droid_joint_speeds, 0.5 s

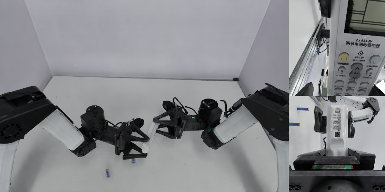R joints 33 118 46 75 -64 90, 277 -44 156, -11 99 3, -4 -3 100, 50. L joints -44 118 45 73 66 -95, 192 0 145, -35 -94 -2, 7 -5 100, 72. Camera -165 1 671, 76 0 -66, 1 -100 2

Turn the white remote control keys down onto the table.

[0.00, -0.01, 0.00, -0.03, 0.01, -0.01, 0.59, 0.01, -0.01, -0.01, 0.00, 0.03, 0.01, 0.24]
